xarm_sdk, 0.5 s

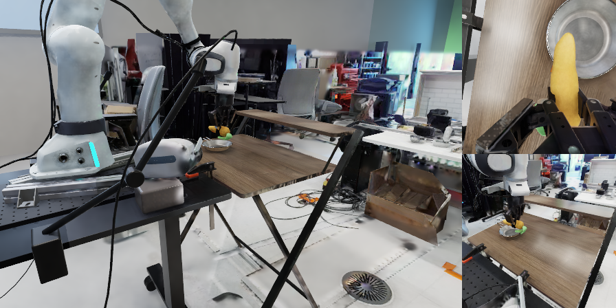R 504 80 103, -4 16 -99, 96 29 1, 27. Camera -54 -945 370, 49 82 -30, 86 -51 0
arm.set_servo_cartesian([504.2, 79.8, 103.3, 179.4, -9.3, 106.7])
arm.set_gripper_position(267)

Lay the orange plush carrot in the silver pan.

arm.set_servo_cartesian([528.5, 171.5, 95.1, 180.1, -13.1, 109.5])
arm.set_gripper_position(3)
